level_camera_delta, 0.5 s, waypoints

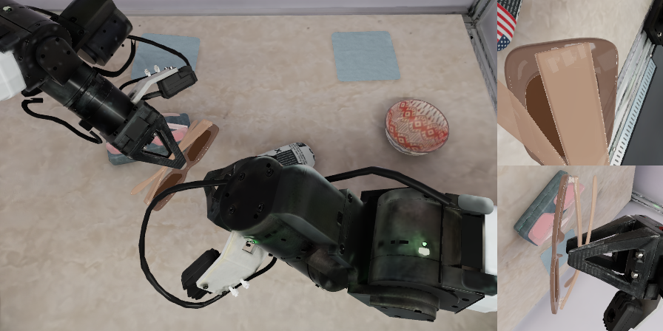R -28 430 191, -55 59 59, -67 -74 11, 21. L -99 499 263, 68 68 -28, 45 -69 -57, 21. Camera 701, 1 89 45, 100 -1 0

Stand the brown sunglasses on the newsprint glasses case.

R500522527500502503499 L500500500500500500496
